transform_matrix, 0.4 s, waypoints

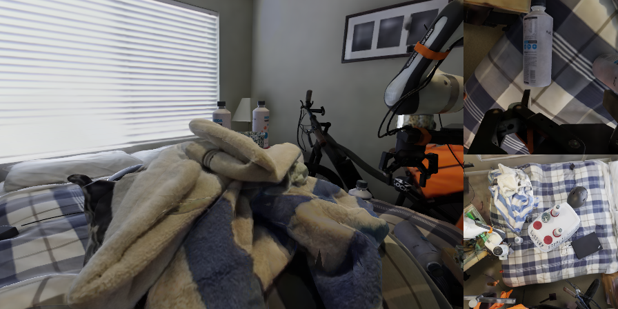R 154 -413 203, -1 6 -100, 99 15 -1, 89. Camera 439 432 479, 30 -92 -24, -95 -31 1
matrix: -0.150 0.989 -0.015 0.154 0.987 0.151 0.061 -0.413 0.063 -0.005 -0.998 0.203; gripper: 0.089

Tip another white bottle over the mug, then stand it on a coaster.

matrix: -0.112 0.992 -0.054 0.114 0.990 0.116 0.078 -0.390 0.084 -0.044 -0.995 0.159; gripper: 0.088
